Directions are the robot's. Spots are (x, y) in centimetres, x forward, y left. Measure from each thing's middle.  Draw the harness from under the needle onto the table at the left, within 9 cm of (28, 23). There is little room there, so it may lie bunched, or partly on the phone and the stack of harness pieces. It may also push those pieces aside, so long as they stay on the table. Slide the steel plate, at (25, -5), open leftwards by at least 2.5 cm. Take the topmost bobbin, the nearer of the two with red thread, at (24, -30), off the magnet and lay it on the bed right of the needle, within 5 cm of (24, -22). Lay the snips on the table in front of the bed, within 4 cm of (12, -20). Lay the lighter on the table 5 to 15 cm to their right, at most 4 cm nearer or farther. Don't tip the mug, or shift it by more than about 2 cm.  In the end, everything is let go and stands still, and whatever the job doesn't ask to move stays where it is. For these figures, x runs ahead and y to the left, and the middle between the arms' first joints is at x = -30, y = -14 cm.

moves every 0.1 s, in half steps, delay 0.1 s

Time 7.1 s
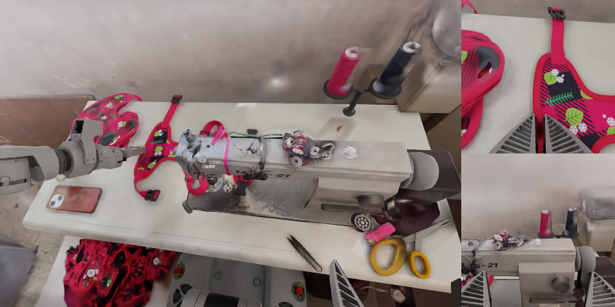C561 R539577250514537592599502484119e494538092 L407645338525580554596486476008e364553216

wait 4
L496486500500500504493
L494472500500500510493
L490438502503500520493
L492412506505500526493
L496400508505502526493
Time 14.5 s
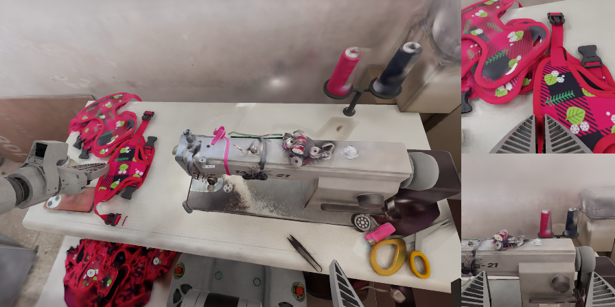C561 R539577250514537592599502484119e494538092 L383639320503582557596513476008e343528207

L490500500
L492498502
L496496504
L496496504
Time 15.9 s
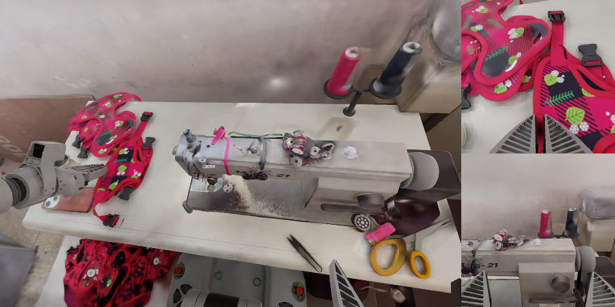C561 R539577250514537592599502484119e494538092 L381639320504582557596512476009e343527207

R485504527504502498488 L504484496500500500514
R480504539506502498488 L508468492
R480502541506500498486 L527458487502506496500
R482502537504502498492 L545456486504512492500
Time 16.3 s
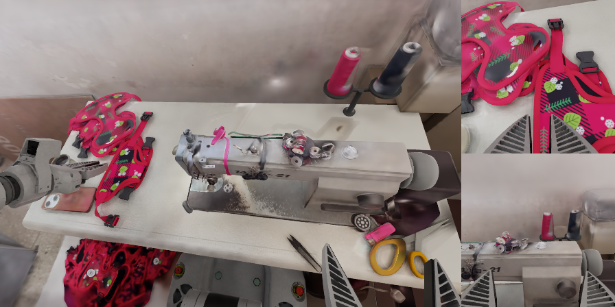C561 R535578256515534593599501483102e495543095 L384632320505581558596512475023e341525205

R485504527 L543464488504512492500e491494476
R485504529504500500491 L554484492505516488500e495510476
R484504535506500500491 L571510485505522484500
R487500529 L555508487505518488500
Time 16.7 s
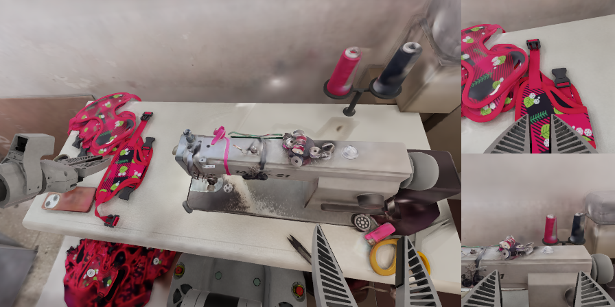C561 R533580261516533593598502482090e495547098 L393627320516578561594507466023e340524202

R489498525504502498492 L552506490506514492500
R485502527504502498491 L563510487506514492500e505534488
R483502529 L573514485506514492500e507542488
R485500531504500498492 L577520476504512492492
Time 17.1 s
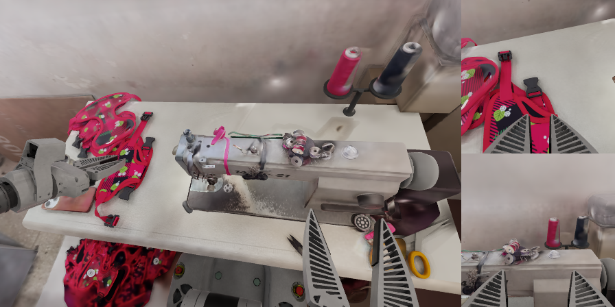C561 R529580267517530594598501481078e495552102 L406627318529572563590503456023e340528200

R485502529504502498491 L577518474504512494492
R485502529 L573516477504510494495
R485500531504502498491 L573516477502508496495
R487502531504502498491 L575516477502508496495
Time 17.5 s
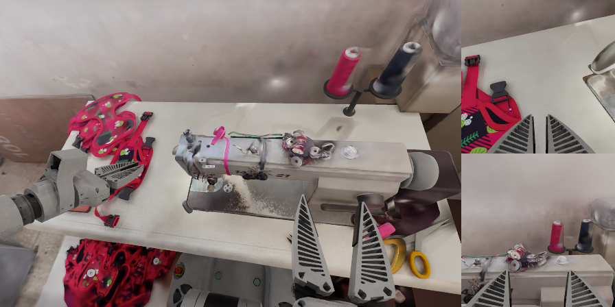C561 R526581272519528594598500480064e494556107 L421631313535570562586501449011e343534199

R485502529 L571512481504508496500
R485498529506502500492 L571514481504508496500e520542497
R485500531506502500492 L573514481504508498500e524546497
R485500531 L575520475502508498500
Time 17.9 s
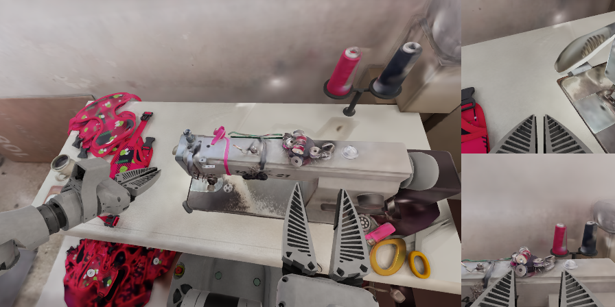C561 R524582277520526595598500480052e494559110 L432633310539568562584502445008e346540200

R485498531504500498491 L571522481500506498491
R485502529504502498491 L570522489502506498491
R487500527 L562522493502506498500
R491498518 L540512498
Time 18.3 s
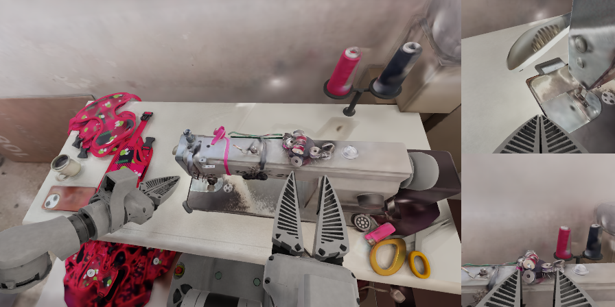C561 R521583282521524595598500479040e493562115 L446639306543567561581501441000e351548201

R493498516504500500491e509512512 L532510503
R493502514502500500491e511512512 L532514503500504500500
R489498515 L532514501
R491498512502500500500 L526510503
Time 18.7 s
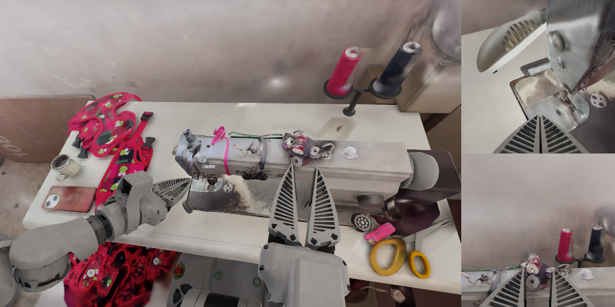C561 R520582285521522595598500478030e493564117 L453641306545566560580501440000e354551203

R492502510 L522510499
R494500508 L516510501500502500500
R496496508 L512510501
R496496506 L512506501
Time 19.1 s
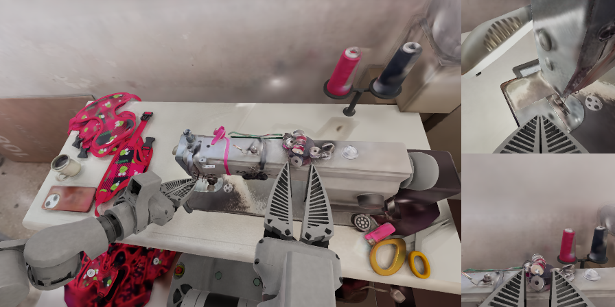C561 R518583287521522595598500478030e493564119 L457644306545566560579501439000e357554204

R496498506 L514504499
R496500506 L514506499
R496498506 L512506499
R498500504502502498500 L508504500
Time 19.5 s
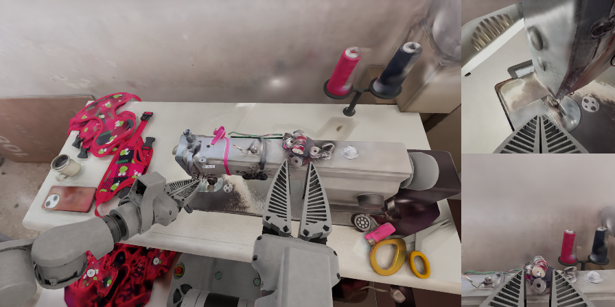C561 R518583288521522595598500478030e493565120 L459644306546566559579501438000e358554204

L504502500
hold
R498496502
R498496502
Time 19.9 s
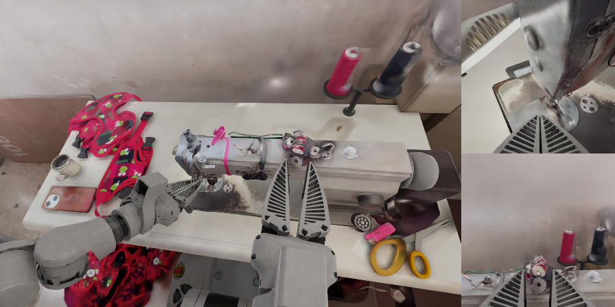C561 R518583288522521595597500478030e493565120 L460645306546566559579501438000e359555205

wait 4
L498502500
L498504498
L498506496
L498506494
L498508492
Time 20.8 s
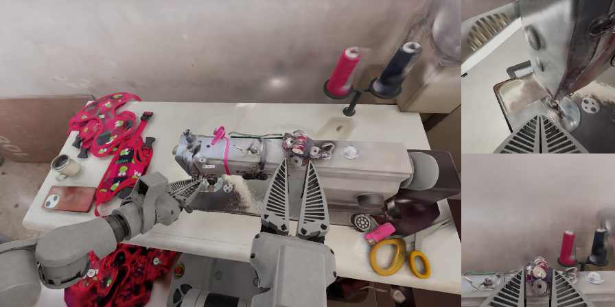C561 R518583288522521595597499478030e493565120 L459645306546566560579501439000e359555205

L496508492
L496510492
L496510492
L498508490
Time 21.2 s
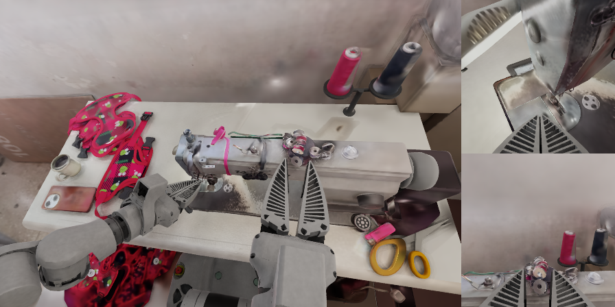C561 R518583288522521595597499478030e493565120 L459646306546566560579501439000e359555204

L496510490
L495512488
L495514488
L500500500500500500500
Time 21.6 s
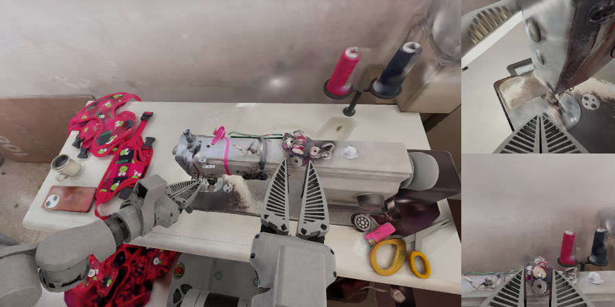C561 R518583288522521595597499478030e493565120 L459646305546565561579501439000e358555204

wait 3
L496508494
L494514490
L482512493
L472512493
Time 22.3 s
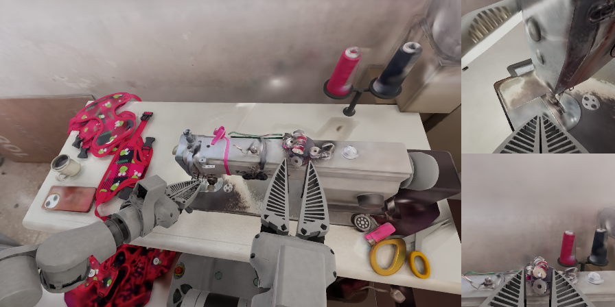C561 R518583288522521595597499478030e493565120 L458646305546564561579501439000e358555203

L466512496
L466512496
L466512496
L466512496
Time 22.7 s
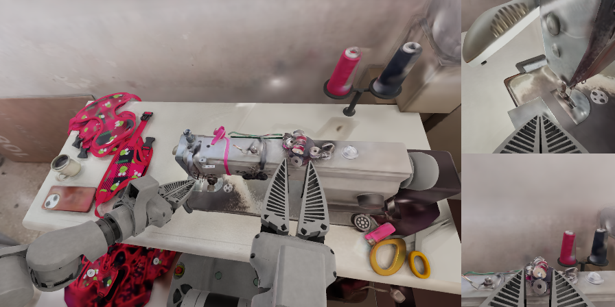C561 R518583288522521595597499478030e493565120 L453646306546564561579502438000e355553202

L464512496
L464512496
L471500487
L479488481
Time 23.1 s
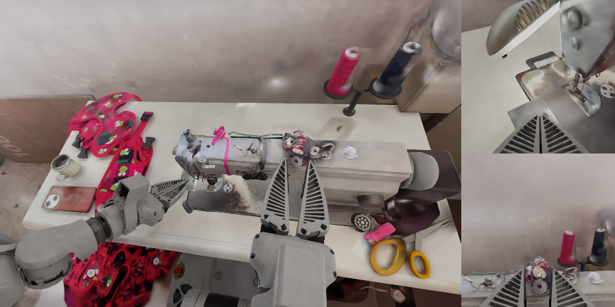C561 R518583288522521595597499478030e493565120 L447646306546565561579502439000e352550201

L487468473
L491454468
L495474474
L497498484e495500486
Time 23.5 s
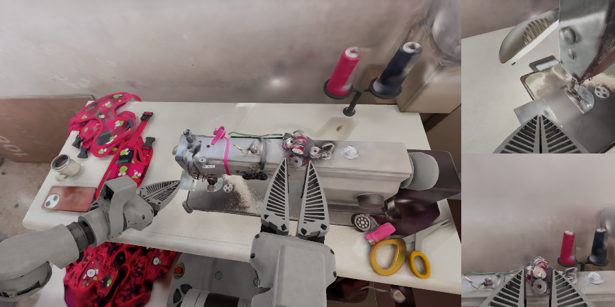C561 R518583288522521595597499478030e493565120 L445639303546565561579502439000e349546198

L498504492e502506490
L504504492
L504502496
hold
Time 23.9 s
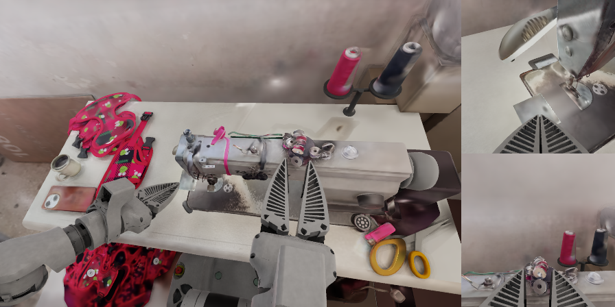C561 R518583288522521595597499478030e493565120 L445639302545565561579502439000e348546197

hold
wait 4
R502500506 L491488488
R502502510 L485478477500498500500
R507506518 L474470459
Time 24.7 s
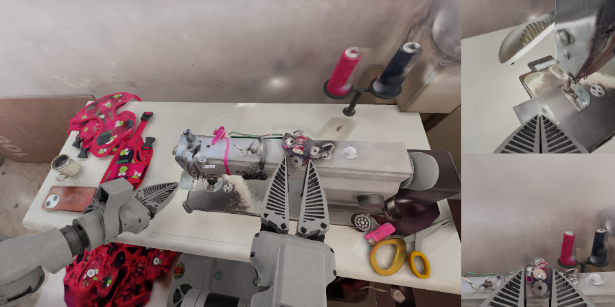C561 R518583289522520595597500478030e493565121 L444637301546565561579502439000e347545196

R509508522 L472464449498496500500
R509508522 L472468449498496500500
R505506514 L484486459
R505506512 L484490467496498500500
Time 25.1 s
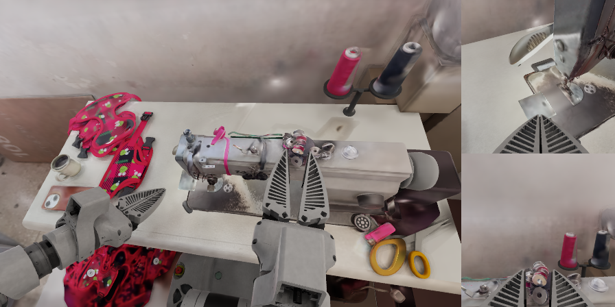C561 R519583293522520595597499477030e493568125 L439629293544565562580502441000e341536190

R504508510e515510511 L485484473
R506508510e517510511 L487486473498498500500e489482478
R506506508 L489492474e491488478
R506506506 L491498474
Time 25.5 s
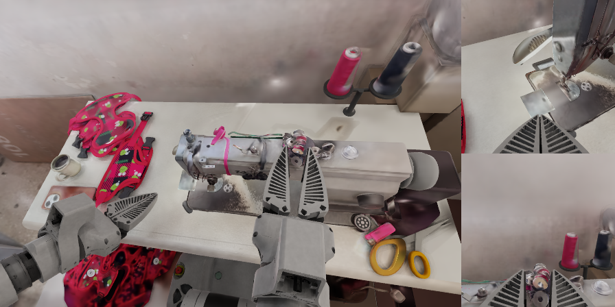C561 R519583295522520596597500478030e494569127 L436624289544565562581502442000e338532187

R506508506 L493498480498498500500
R506508504 L495496486
R504506504 L495494488
R504506504 L495494488
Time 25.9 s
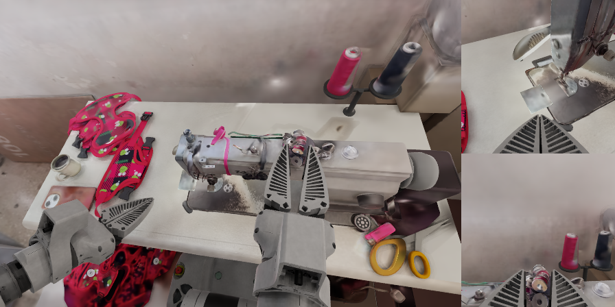C561 R519584296522520596597499478030e495569128 L435623287543565562581502442000e337530184

R504506504 L495496488498498500500e499504484
R504506502 L496496490e499506484
R504506500 L498502492
R504508500 L500502494
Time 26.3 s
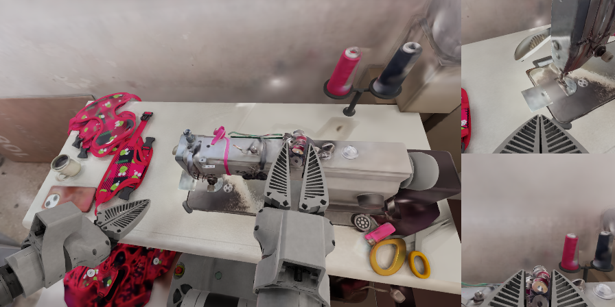C561 R519583297522520596597499478030e495570128 L434622285542566562582501443000e337529182

R504508500 L500502498
R502504500
hold
hold
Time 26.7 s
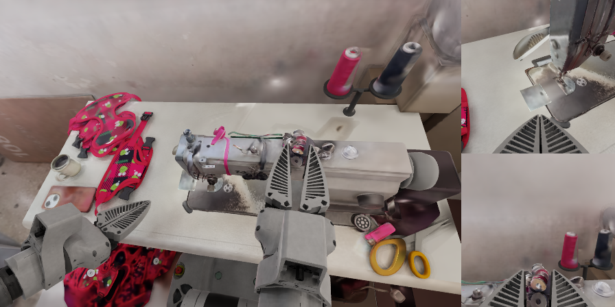C561 R520585297522521595597499478030e495570128 L434622285543566562582501443000e337529182

hold
hold
R500500500500500500482
R500500500500500500482
R500500500500500500493
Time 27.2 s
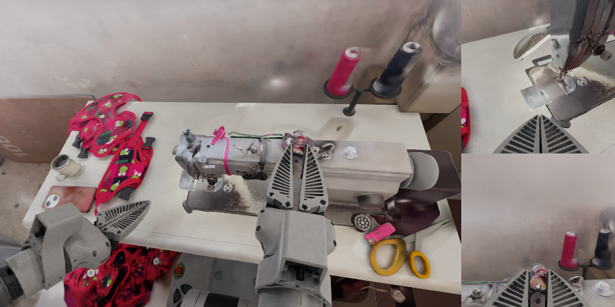C561 R520585297522521595597499478019e495570129 L434622285542566562582501443000e337530182

R500500500500500500495
R500500500500500500495
R500500500500500500495
R500498500500500500505
R500496502
R500492502
R502488504
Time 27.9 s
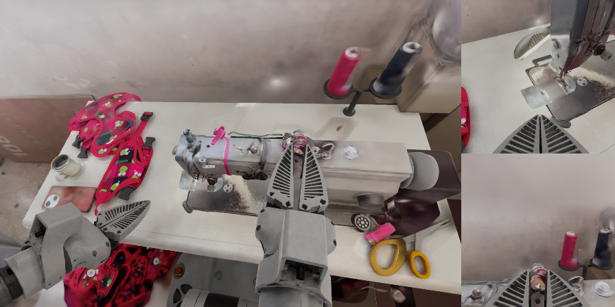C561 R520584297522521595597499478018e495570129 L434622285542566562582501443000e337530182

R502486504
R502484504
R498468496500498500500
R495454488498496500500
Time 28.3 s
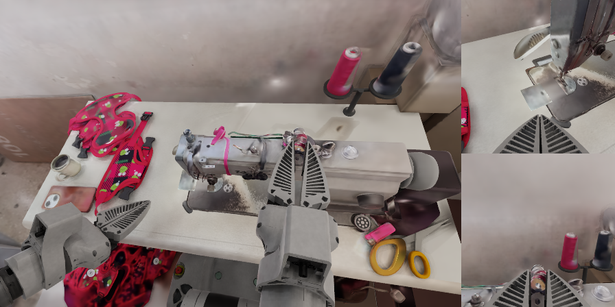C561 R520582297522521595598500478018e495570129 L434622285542566562582501443000e337530182

R490474462494490500500
R483506437490484500500
R486524425486482501500
R490520446488488501500
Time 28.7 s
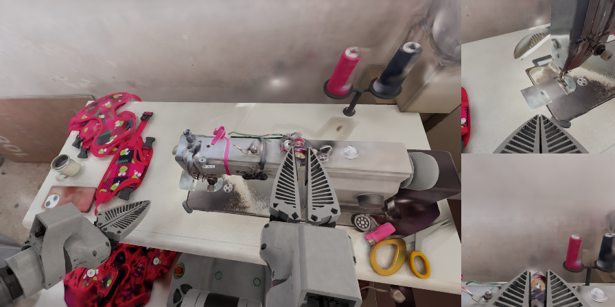C561 R518579288512527596599500488018e498568123 L434622285542566562582501443000e337530182

R488536457486490501500
R484554457482488501500
R484562451478486501500
R489538468486490501500
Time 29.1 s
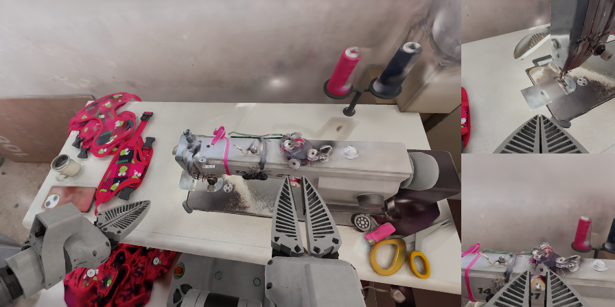C561 R516586280505536593600500495018e501566117 L434622285542566562582501443000e337530182

R491544484486494499500
R487564489482494499500
R488572493480492499500
R492548496486494499500
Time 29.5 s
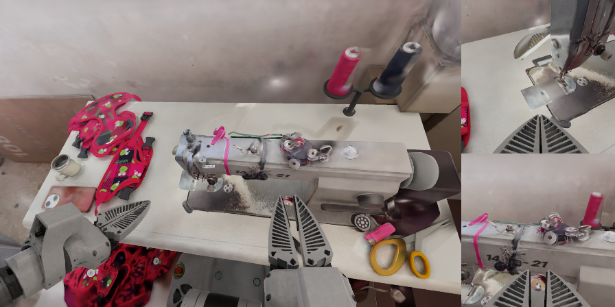C561 R513597277500547588600499500018e503567118 L434622285542566562582501443000e337530182

R492548498486494499500
R488564499484494499500
R488574499480494499500
R490548498486494499500
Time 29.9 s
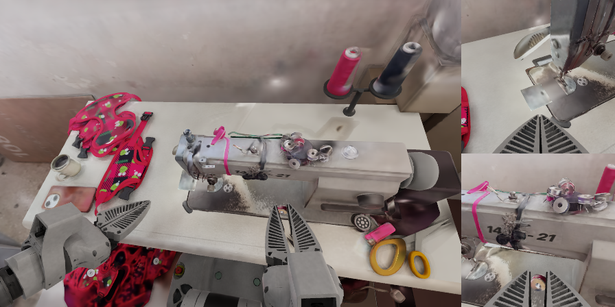C561 R512611276497558581600499504018e506571124 L434622285542566562582501443000e337530182

R486544509488494499500
R483560515486494499500
R479570519484492499500
R485544515490494498500
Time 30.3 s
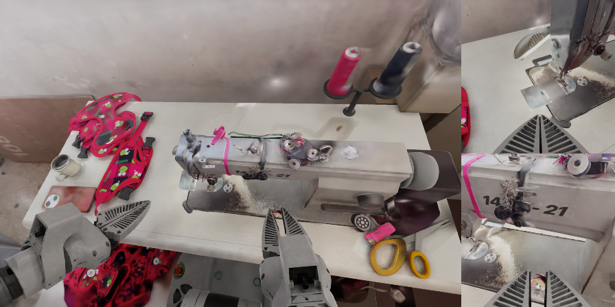C561 R509623278494566575600499509018e507574132 L434622285542566562582501443000e337530182

R485538527492494498500
R482550537490494500500
R482554541490494498500
R483536531494496498500
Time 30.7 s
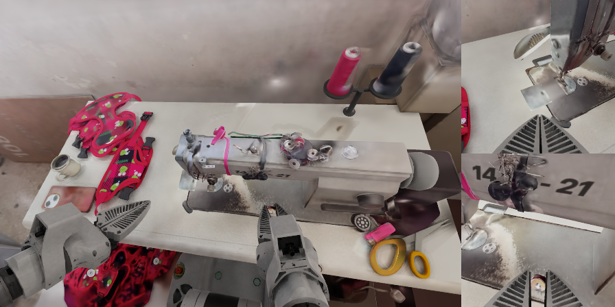C561 R507633283492571570599499512018e509577142 L434622285542566562582501443000e337530182

R485528529496496500500
R487528527496496500500
R487524527496496500500
R487516525
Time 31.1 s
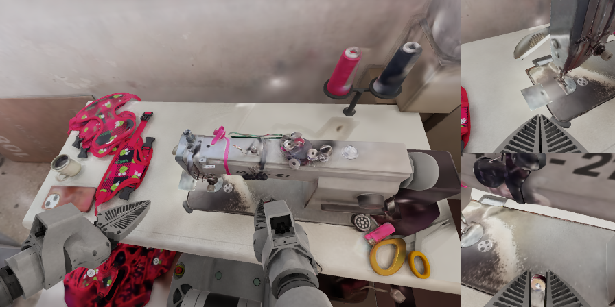C561 R506638288491574567599499514018e509578149 L434622285542566562582501443000e337530182

R487512519498498500500
R487510515
R491510512498498498500
R492510510
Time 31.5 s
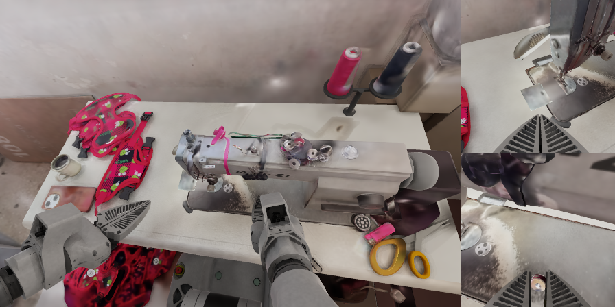C561 R504641291491575566599499515018e509579154 L434622285542566562582501443000e337530182

R494508510
R494508508500498500500
R494506510
R494504508
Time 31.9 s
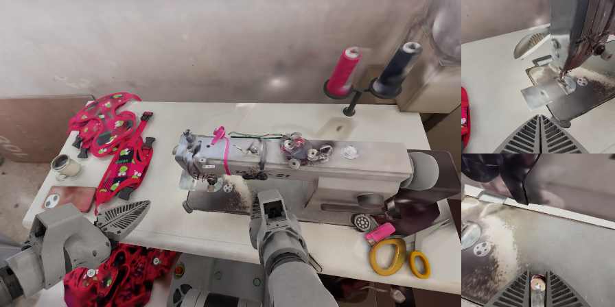C561 R503643293490575565599499516018e509579155 L434622285542566562582501443000e337530182

R496500504
R496498502
R496498502
R496498502
R496498502
R496500500
R496500500
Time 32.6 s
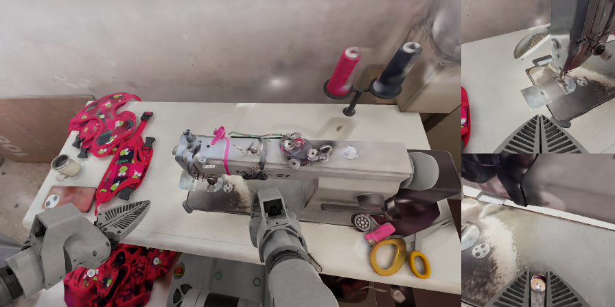C561 R503643293490575565599499516018e509579156 L434622285542566562582501443000e337530182

hold
hold
hold
R500500500498500500519
R500500500498500500519
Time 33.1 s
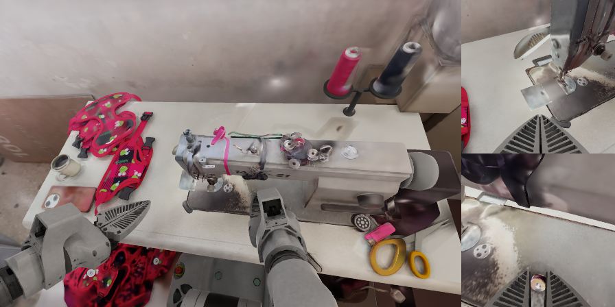C561 R503643293490575565599499516024e509579156 L434622285542566562582501443000e337530182

R500500498498500500512
hold
hold
hold
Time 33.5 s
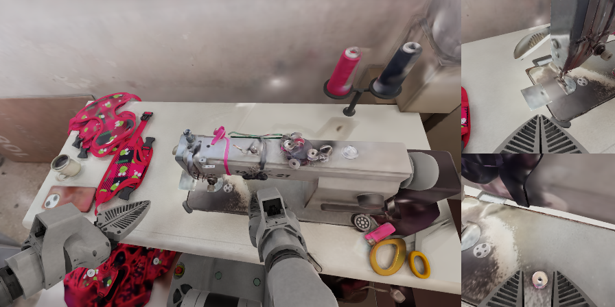C561 R503643293490576565599499516035e509579156 L434622285542566562582501443000e337530182

hold
R501490488
R505480476502498500500
R513468445502494500500
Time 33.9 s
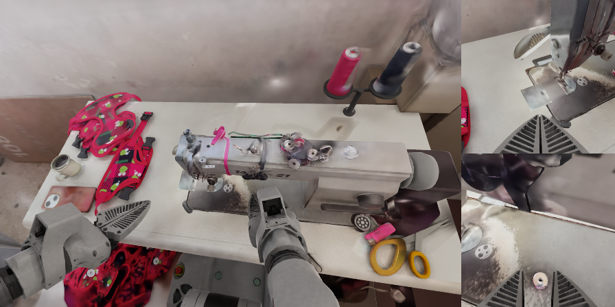C561 R503641292490575565599499517035e510579155 L434622285542566562582501443000e337530182

R522458421500494500500
R536470420500488498500
R541486426500482498500
R543494442500484496500
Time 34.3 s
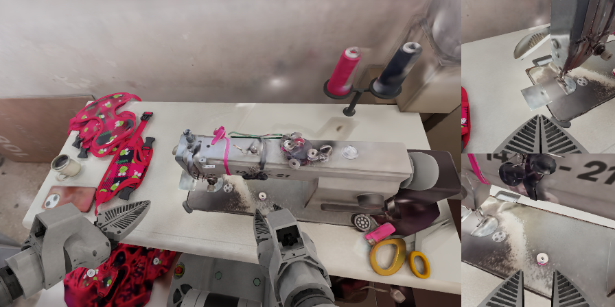C561 R507633278483574565597500526035e521578143 L434622285542566562582501443000e337530182

R544502446498478498505
R549508444498472498505
R542510460500480496500
R536516460500482496500
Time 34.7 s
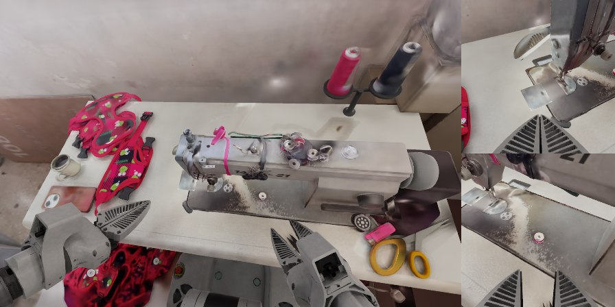C561 R514633270474574562592500539039e534574136 L434622285542566562582501443000e337530182

R538514460500480498500
R540514460498480498500
R525510475498488498500
R523508481498490498500
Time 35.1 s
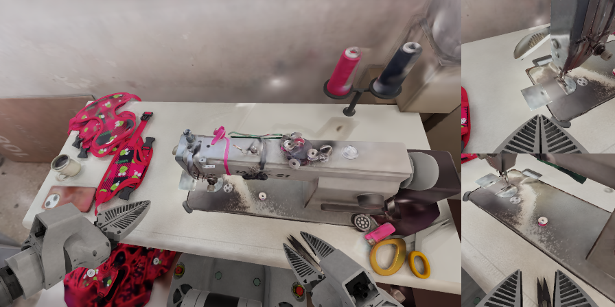C561 R520635263467575557586499551039e544569131 L434622285542566562582501443000e337530182

R521506481500490498500
R525508483500492498500
R519508483500492498500
R517504487500494498500
